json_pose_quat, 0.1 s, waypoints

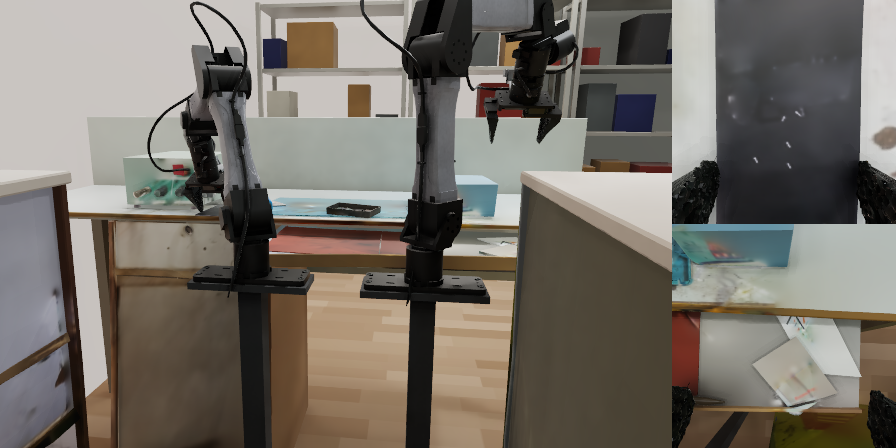R 275 -340 255, 48 2 -88, 2 -100 -2, 94. L 406 374 61, 35 -1 -93, -4 -100 0, 76. Camera -828 -113 300, 97 13 -21, 14 -99 0
{"right": {"position": [0.275, -0.340, 0.255], "rotation": [0.010, -0.969, -0.007, -0.247], "gripper": 0.094}, "left": {"position": [0.406, 0.374, 0.061], "rotation": [0.003, 0.983, -0.022, 0.181], "gripper": 0.076}}

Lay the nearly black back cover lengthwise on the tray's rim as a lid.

{"right": {"rotation": [0.004, -0.969, -0.004, -0.246]}, "left": {"position": [0.407, 0.368, 0.093], "rotation": [-0.019, 0.978, -0.024, 0.208], "gripper": 0.072}}
